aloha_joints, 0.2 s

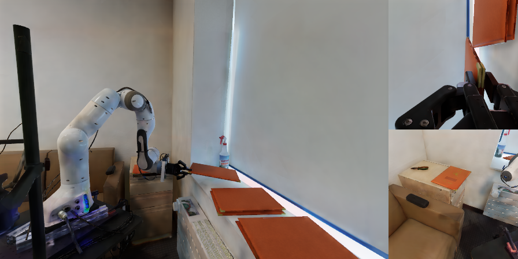R joints -22 37 12 -130 -124 95 72, 532 -316 145, 36 -93 -8, -6 6 -100, 16. Camera -348 -858 546, 86 50 -11, 51 -86 3
[-0.391, 0.652, 0.202, -2.273, -2.173, 1.654, 1.254, 0.19]

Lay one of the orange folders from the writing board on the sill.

[-0.360, 0.778, 0.152, -2.184, -2.273, 1.607, 1.303, 0.00]
